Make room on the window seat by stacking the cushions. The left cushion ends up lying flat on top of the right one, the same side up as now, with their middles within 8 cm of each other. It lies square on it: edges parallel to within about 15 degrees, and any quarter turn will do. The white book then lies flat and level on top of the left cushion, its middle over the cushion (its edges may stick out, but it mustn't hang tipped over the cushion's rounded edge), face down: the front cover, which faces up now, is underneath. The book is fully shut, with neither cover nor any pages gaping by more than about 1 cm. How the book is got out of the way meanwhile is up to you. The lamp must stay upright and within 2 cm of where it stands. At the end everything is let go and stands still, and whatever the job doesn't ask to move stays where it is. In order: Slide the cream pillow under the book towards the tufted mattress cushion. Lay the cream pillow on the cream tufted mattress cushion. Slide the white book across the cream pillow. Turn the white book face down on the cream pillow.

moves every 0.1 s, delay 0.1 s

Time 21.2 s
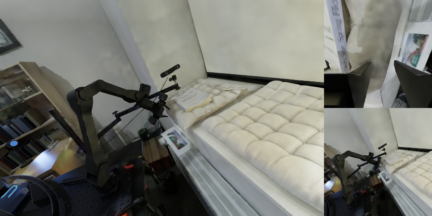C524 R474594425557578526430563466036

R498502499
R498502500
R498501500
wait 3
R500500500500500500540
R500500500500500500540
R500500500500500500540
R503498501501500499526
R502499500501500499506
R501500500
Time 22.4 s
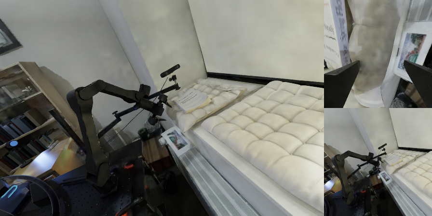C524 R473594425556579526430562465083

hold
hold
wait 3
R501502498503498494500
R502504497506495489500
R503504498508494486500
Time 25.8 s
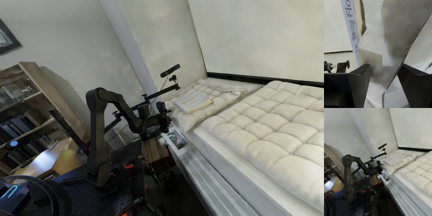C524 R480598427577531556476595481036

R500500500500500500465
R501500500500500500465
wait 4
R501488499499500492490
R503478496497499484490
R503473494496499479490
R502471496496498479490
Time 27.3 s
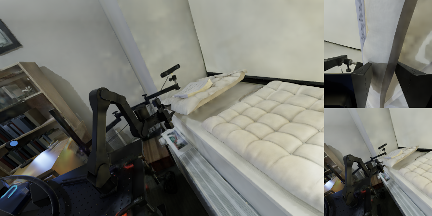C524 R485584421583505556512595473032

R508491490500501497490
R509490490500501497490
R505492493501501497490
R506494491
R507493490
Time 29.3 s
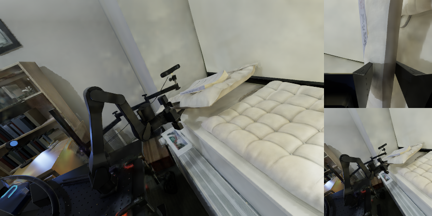C524 R499575400587500549514596477030

R505488488504501499490
R505488488504501498490
R505487487504501498490
R503487492504500498490
R504486491504500498490
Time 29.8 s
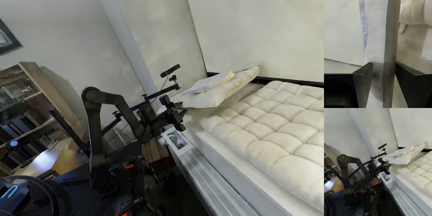C524 R502573393588499547512597480030

R504486491505500498490
R505484489505500498490
R504484489505500498490
R504485489505500497490
R503486490505500497490
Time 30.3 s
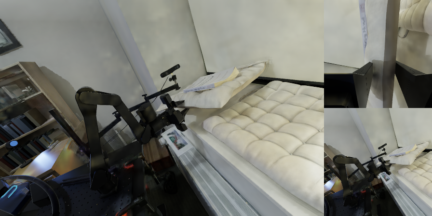C524 R505569388589496546512598485030

R503487491504500498490
R501490495503500498490
R506482483507500498490
R510472470511500497490
R508476477508500497490
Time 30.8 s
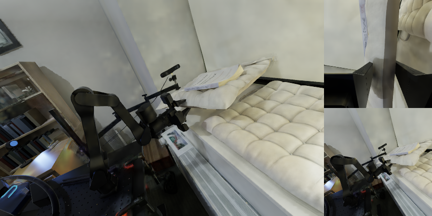C524 R507565382589493545511599493030

R502485491504501497490
R499493502
R499495502
R499494501
R499492500
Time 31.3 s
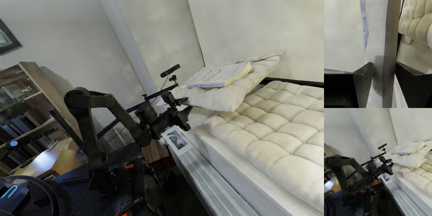C524 R509562378590490544512599498030

R499494501
R500497501
hold
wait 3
R502500493500501500490
R505501488501502501490
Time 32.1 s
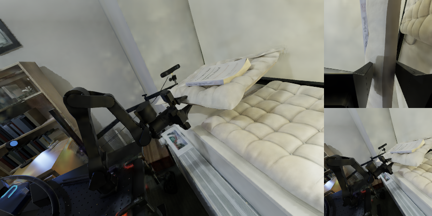C524 R509560378589488544514599499030

R506501485501504501490
R505500485501504501490
R505501486501503501490
R506501486501503501490
R506501486501503500490
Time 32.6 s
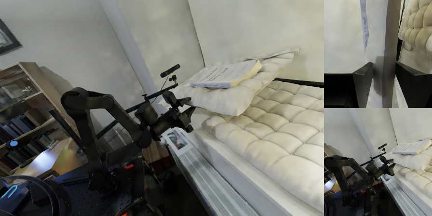C524 R512560370592489538512599500030

R504501489
R504503489500502501490
R505502489501503501490
R506502486501504501490
R506501486501503501490
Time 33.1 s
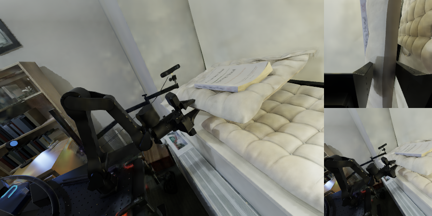C524 R514561364594489534511599501030

R506501486501503501490
R505503486501503501490
R505502486501503500490
R504502490500503500490
R505502490500503501490
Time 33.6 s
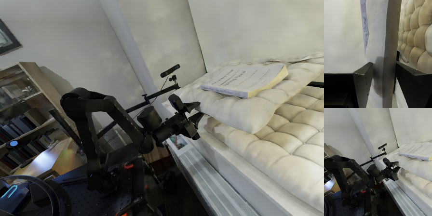C524 R517562357596490528510599502030

R505504489500503501490
R505504485500503501490
R505504486500503501490
R506504487500503501490
R505505487500504501490
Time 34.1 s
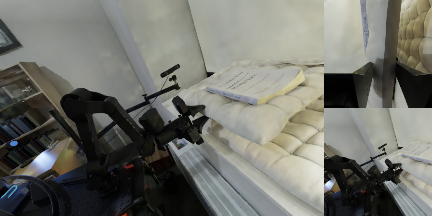C524 R519563351597491523509600501030

R506504486500504501490
R504503490
R504504490500502501490
R505506488501503501490
R505507488500503501490
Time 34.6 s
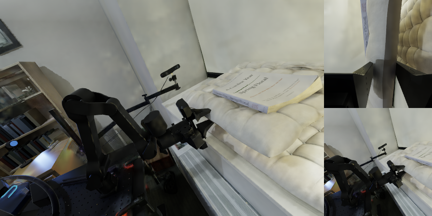C524 R522565345598492517508600501030

R506507487500504501490
R506506487500504500490
R505506487500504500490
R505506486500504501490
R503504492
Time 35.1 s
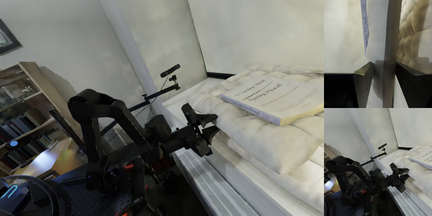C524 R524569338599493511507600501030

R503506494499501501490
R503509493499501502490
R504510490500502502490
R504510490500502502490
R504510491500502502490
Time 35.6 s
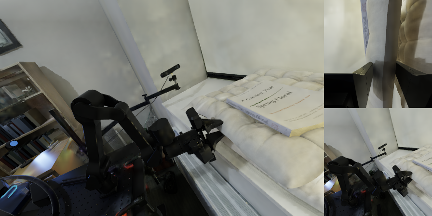C524 R526572334600496508504600500030

R503507493500502501490
R502508496499501502490
R501510497
R501510497500500502490
R501511498
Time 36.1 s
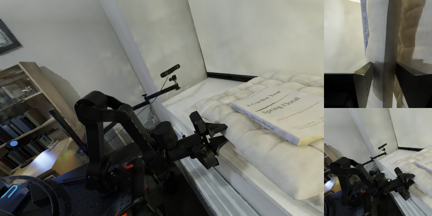C524 R527575331600497506503600500030

R501512498500500503490
R500511497500501503490
R500512499500500504490
R500511499500500504490
R500511499500500503490
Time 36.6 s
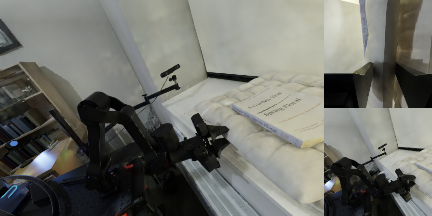C524 R527576330600498505502600500030

R499511500500500503490
R499512500500500503490
R500511500500500503490
R499513500500500504490
R499512500500500504490
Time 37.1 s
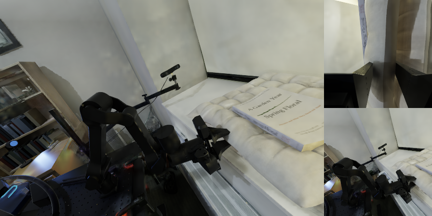C524 R527578329600499505501600500030

R499512500500500504490
R499513500500500504490
R499513500500500504490
R500512500500500504490
R499511500500499503490
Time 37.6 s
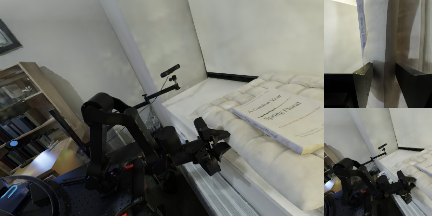C524 R527580329600501504499600500030

R498509500
R498509501
R499508501
R499508501
R498508501
R499506501
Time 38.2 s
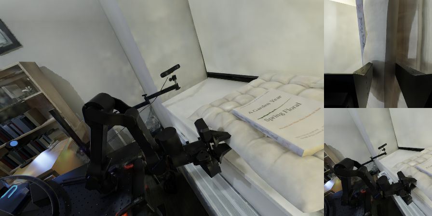C524 R527581329600501505499600500030

R499505500
R499503501
hold
R500502500
R500501500500500501540
R500502500500500501540
R500500500500500500540
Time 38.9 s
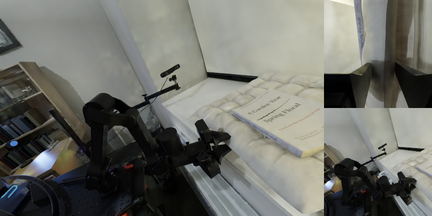C524 R527583329600504505496600500044

R500497499500501499524
R500499499499501500506
hold
hold
hold
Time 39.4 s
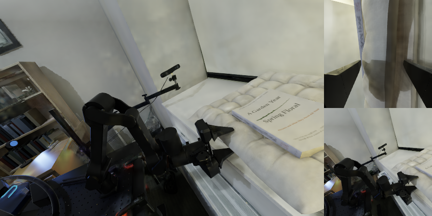C524 R527583329600504505496600500079

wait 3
R494500500
R488499499499500501500
R485499500498499502500
R485499501498499503500
R485500500498500503500
R486500499
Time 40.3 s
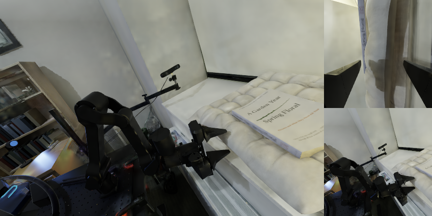C524 R521582329600507505493600498079

R489499500499500501500
R489497500497499502500
R488494500495499503500
R487494499495500503500
R487494500495500503500
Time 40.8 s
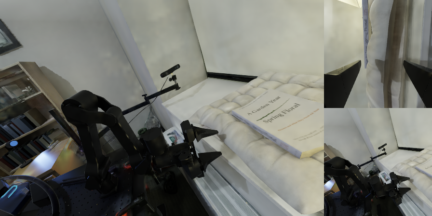C524 R515581328599511505490599492079

R490495500496499502500
R494485500491498503500
R498473501485497504500
R501465501481497504500
R503464500480497504500
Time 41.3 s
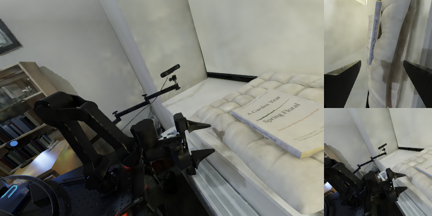C524 R511572328598517506485596476079

R506466500480497504500
R509468501480496505500
R512480500485496504500
R513490500490497502500
R514496500493497502500
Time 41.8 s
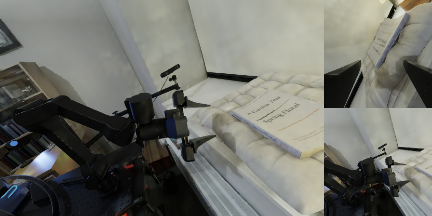C524 R516559328597525506482583447079

R514495500493497502500
R513496501493497502500
R513497501494497501500
R514498500493497502500
R515498500493497502500
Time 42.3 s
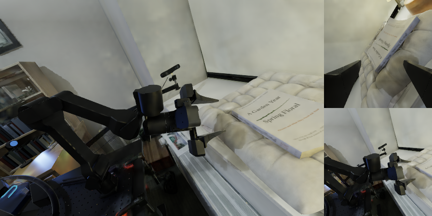C524 R522557328595529508482575437079

R515498501493497502500
R515498501493497502500
R511497500495497501500
R511498500495497501500
R513498501494497501500
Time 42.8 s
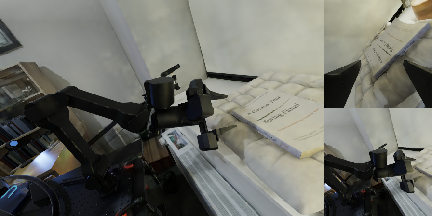C524 R529557329594533510484567428079

R516498500493497501500
R515499500493497502500
R515498501494497502500
R511499501496498502500
R512498500495498501500
